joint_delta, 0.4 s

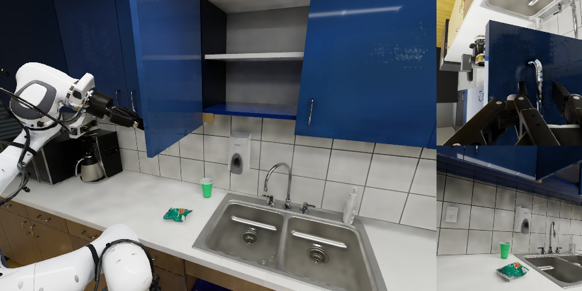R joints -34 -82 28 -123 -11 91 39, 197 39 659, 43 -77 -47, 87 48 0, 34. Camera -361 -432 824, 88 34 -32, 36 -93 0

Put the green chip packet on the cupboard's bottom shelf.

R495500503511497491500501
